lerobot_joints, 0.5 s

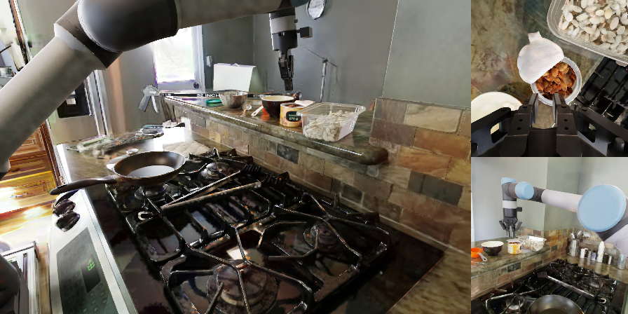R joints -180 -41 30 -84 -96 55, 828 108 291, 9 -11 -99, -82 -57 -1, 20. Camera 172 -536 392, 53 77 -35, 82 -57 -1
{"j1.pos": -180.0, "j2.pos": -41.2, "j3.pos": 30.2, "j4.pos": -84.4, "j5.pos": -96.0, "j6.pos": 54.9, "grip.pos": 23}

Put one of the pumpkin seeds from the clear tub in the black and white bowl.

{"j1.pos": -191.4, "j2.pos": -47.1, "j3.pos": 39.3, "j4.pos": -82.8, "j5.pos": -91.0, "j6.pos": 71.0, "grip.pos": 23}
